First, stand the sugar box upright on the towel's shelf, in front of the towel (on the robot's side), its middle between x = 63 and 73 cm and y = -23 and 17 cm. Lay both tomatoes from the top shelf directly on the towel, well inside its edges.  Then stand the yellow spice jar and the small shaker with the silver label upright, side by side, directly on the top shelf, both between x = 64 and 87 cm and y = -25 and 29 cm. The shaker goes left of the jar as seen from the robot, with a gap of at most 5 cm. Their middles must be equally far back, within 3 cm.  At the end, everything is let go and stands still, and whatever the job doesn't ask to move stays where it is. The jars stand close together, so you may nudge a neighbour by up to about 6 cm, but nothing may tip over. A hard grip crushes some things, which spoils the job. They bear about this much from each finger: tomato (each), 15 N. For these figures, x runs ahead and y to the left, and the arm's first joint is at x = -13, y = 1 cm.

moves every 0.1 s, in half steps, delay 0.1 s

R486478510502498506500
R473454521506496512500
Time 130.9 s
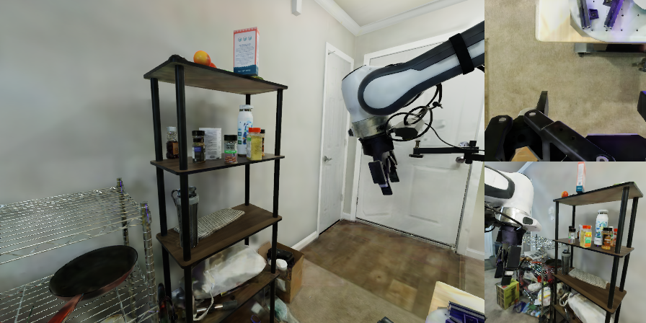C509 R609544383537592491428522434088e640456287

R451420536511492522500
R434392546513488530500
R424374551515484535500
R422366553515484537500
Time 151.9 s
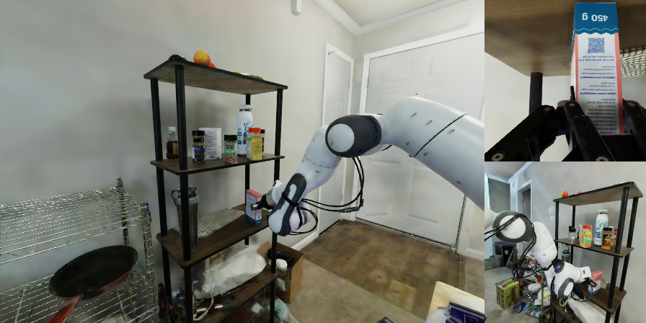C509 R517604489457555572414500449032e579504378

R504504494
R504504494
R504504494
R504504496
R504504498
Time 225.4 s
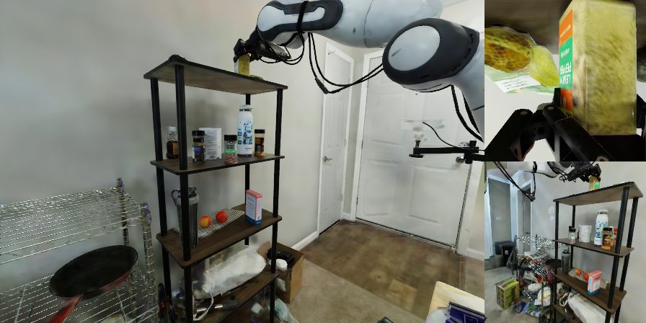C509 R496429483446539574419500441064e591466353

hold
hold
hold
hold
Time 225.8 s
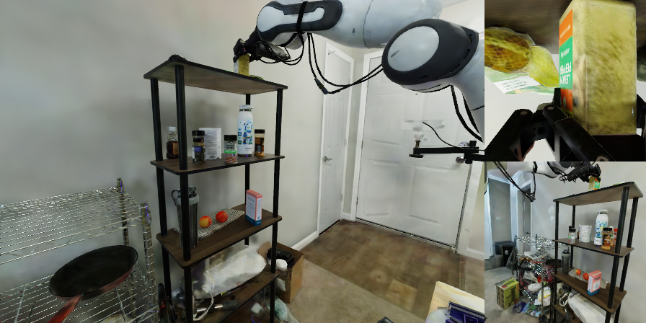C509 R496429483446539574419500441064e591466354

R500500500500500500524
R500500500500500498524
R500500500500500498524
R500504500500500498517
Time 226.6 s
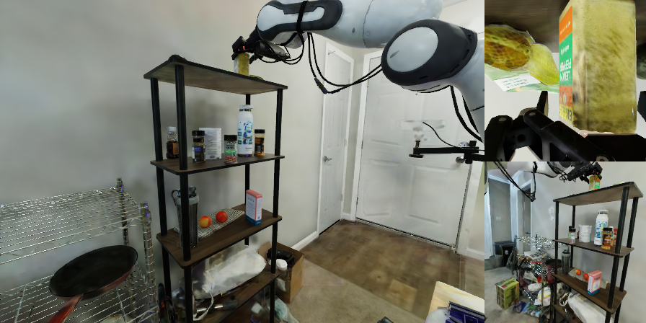C509 R496429483446539574419500441088e591466354

hold
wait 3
R510498488
R515498479
R531496459
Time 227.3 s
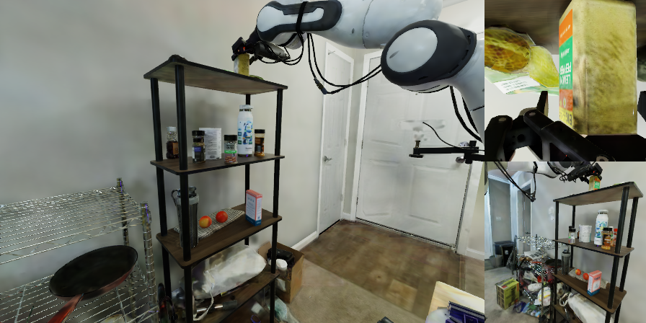C509 R496429483446539574419500441088e592465353

R544496440
R557498422
R567502410
R557510422
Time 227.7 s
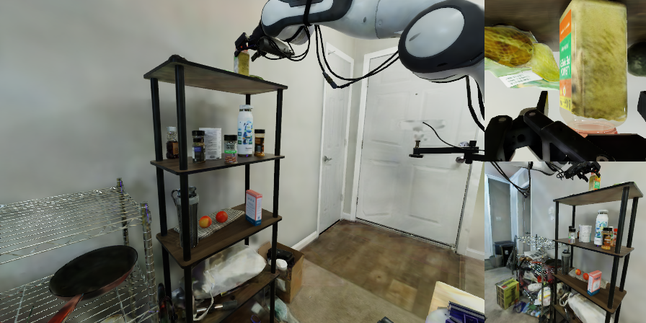C509 R501426477446539575419500441088e597460346

R561518418
R563522414
R559524418498498498500
R559530410
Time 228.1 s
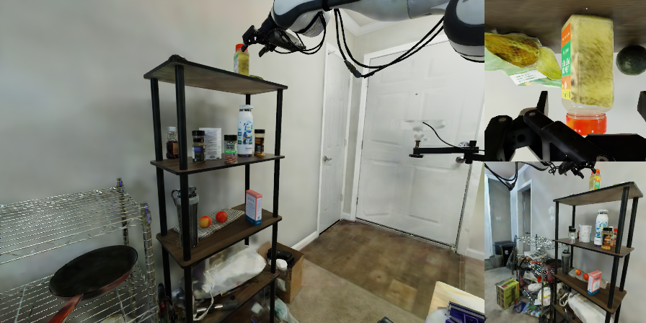C509 R508425468446540574419500441088e605454334

R559536404
R553538410
R543556410500496498485
R533574411500494498485
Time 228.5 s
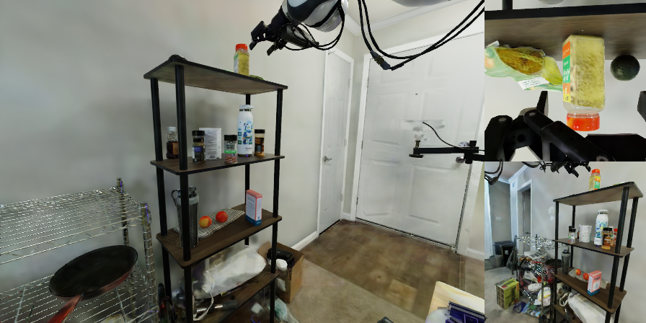C509 R516428458446541574419499441085e613451324

R523576421500494498488
R510588432500494498500
R500596442502492500500
R492602446502492500500
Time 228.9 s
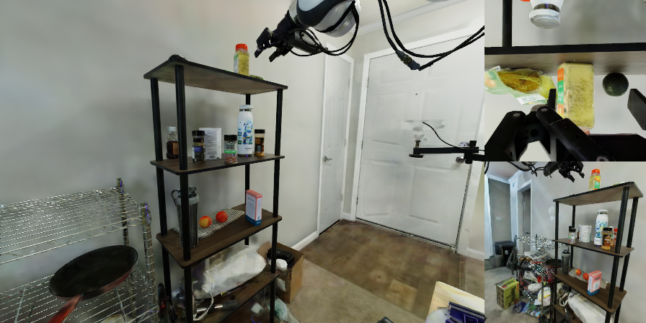C509 R518438450446543572420499440072e618449316

R492582456504494500500
R489580458504492498500
R487582458504492500500
R482590457504492500500
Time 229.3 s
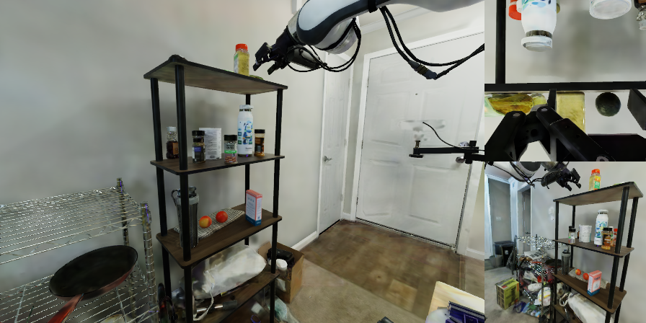C509 R515450447444544571421498439072e620449313

R487574462504492498500
R487576462504492498500
R485578461504492498500
R483586459504492498500
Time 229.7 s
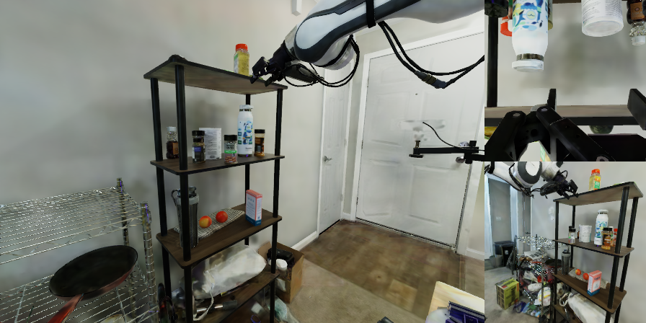C509 R513462445443545569422498437072e621449313

R487570462506492500500
R487572462506492500500
R485578465506492500500
R483588463504492498500
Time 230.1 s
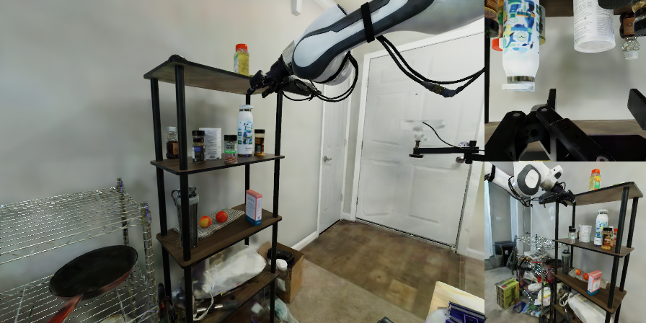C509 R510473442442545567424498435072e621449313

R485570469504492498500
R483574471506492498500
R479576471506492500500
R477588471506492500500
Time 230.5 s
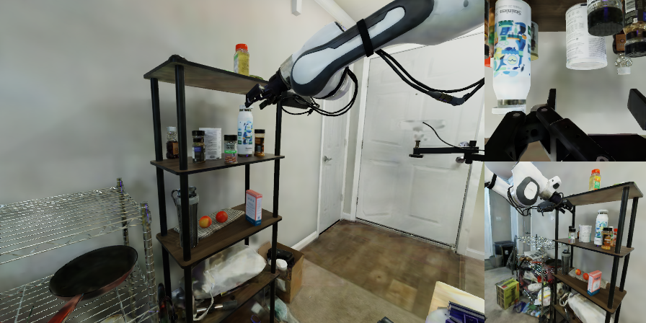C509 R508484439440546566425498434072e620449314

R483572475506494500500
R483576479506494500500
R483574481506494500500
R481576479506494500500
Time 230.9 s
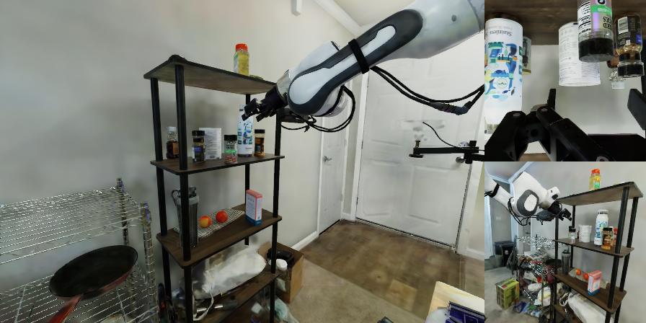C509 R505496437439546565427498432072e617450317

R481570479506494500500
R485560485506494500500
R488548488506494500500
R492538492508496500500
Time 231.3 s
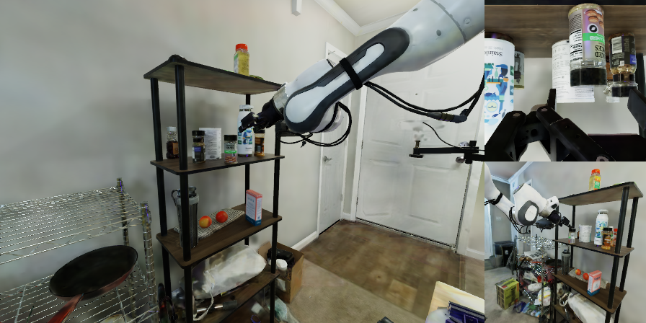C509 R502506436438547563428497431072e614450320

R494530492508496500500
R494524490508496500500
R494522488508496500500
R494520488508496500500
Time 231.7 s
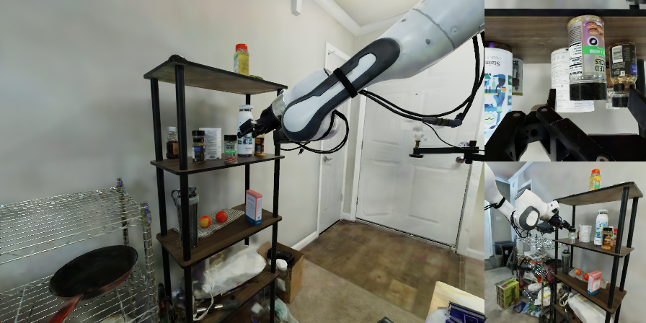C509 R501510436438546563428498431072e612450323

R494520488508496500500
R496520488506496500500
R496514486506496500500
R498508486506496500500
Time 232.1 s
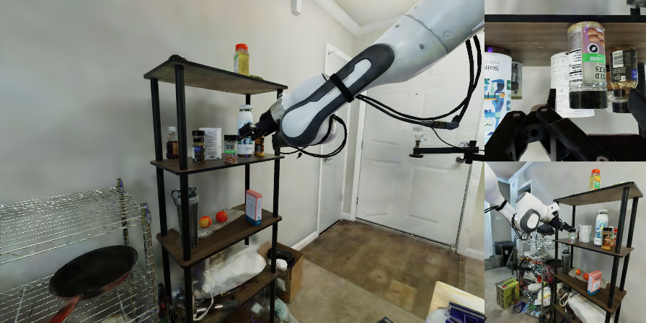C509 R501512437438546564428498431072e611451324

R500504486506496502500
R500500486506496502500
R499502484506496502500
R499502484506496500500
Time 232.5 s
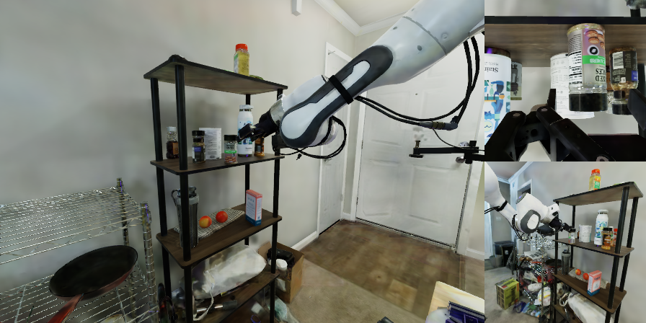C509 R501512437438545564428499431072e610451324

R500504486
R500502490
R500500492
R500498494
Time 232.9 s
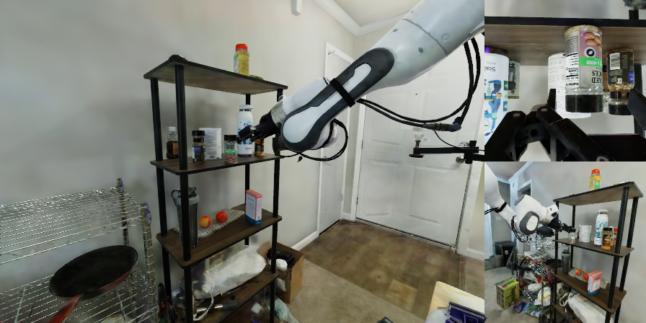C509 R500513435437544564429499430072e610451324

R502496496
R504496500
R506496502
R506496502
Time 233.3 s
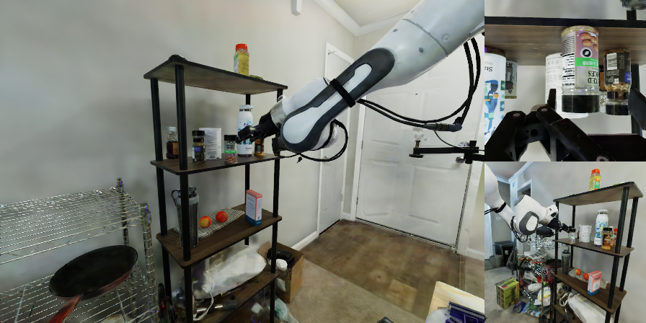C509 R500513435437544563429500429072e610451324

R506496502
R504498502
hold
hold
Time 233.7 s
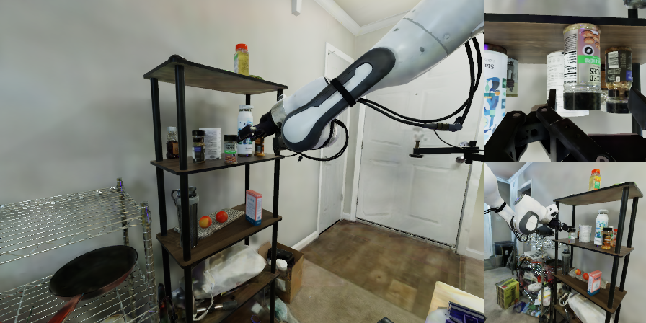C509 R500512435437544564429500430072e610451324

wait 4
R489522514
R475542531
R458554548
R440556566
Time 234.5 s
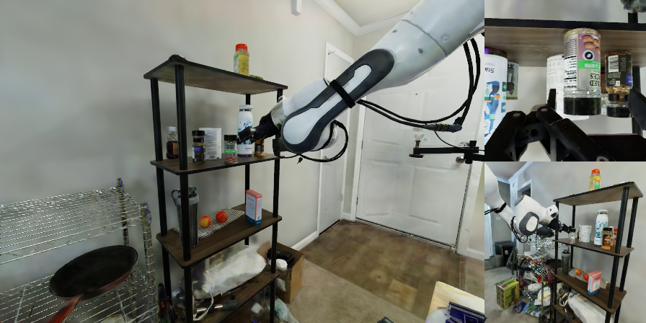C509 R500516436438546563429501429072e608451326

R429540575
R425526579502502506500
R431514573502502508500
R438506564504500508500
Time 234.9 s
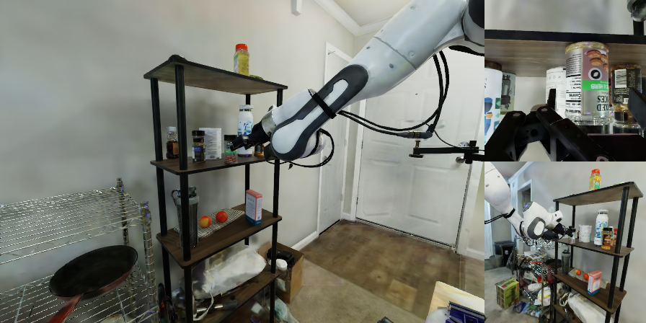C509 R493522443438547563429501430072e601454333

R450504552502500506500
R457502542502500506500
R465502529
R471502519
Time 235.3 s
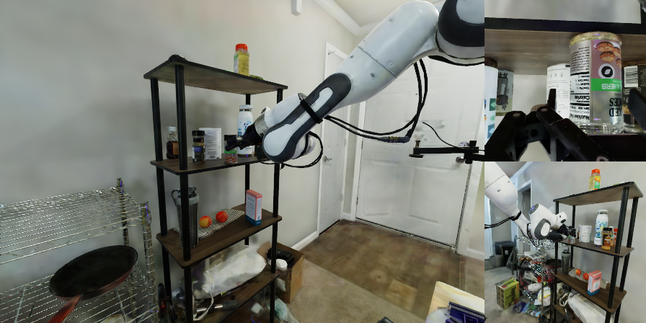C509 R489522449438546564429501430072e597456337

R477504515
R478504511
R480504511
R480504511
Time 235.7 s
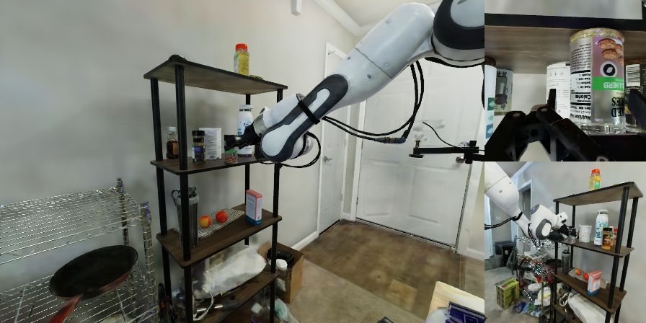C509 R488522449438545564429501430072e596457338

R482504511500500504460
R488504510502500502460
R494500506502500502460
R498498502502500502460
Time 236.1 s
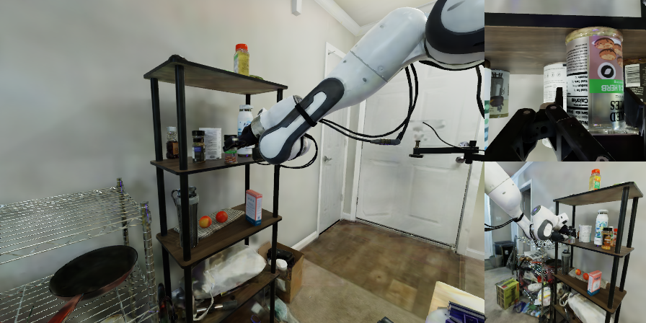C509 R486523450437545564429500430054e595458339

R502498500500500500460
R504498498500500500460
R504498498500500500460
R504498498
